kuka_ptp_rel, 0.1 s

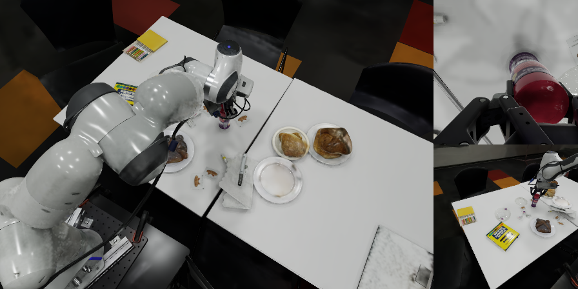R joints -34 46 26 -91 -26 132 36, 676 -148 93, 0 0 -100, 58 82 0, 49. Camera 101 -429 1072, 40 22 -89, 50 -87 1

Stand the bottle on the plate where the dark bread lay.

PTP_REL {A1 -0.82, A2 -1.89, A3 0.78, A4 -0.19, A5 0.77, A6 -1.66, A7 -0.78}
GRIP(29.7)
